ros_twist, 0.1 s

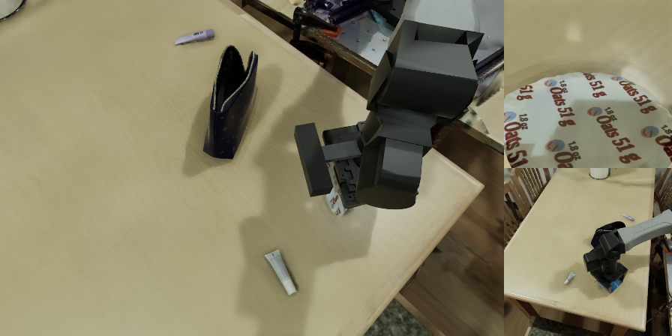R 357 284 58, -5 -1 -100, -52 -85 4, 66. Camera 656 320 542, -28 -34 -90, -75 66 -2

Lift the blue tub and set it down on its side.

twist: {linear: {x: 0.004, y: -0.002, z: -0.007}, angular: {x: 0.00, y: 0.00, z: 0.00}}
gripper: {position: 0.059}
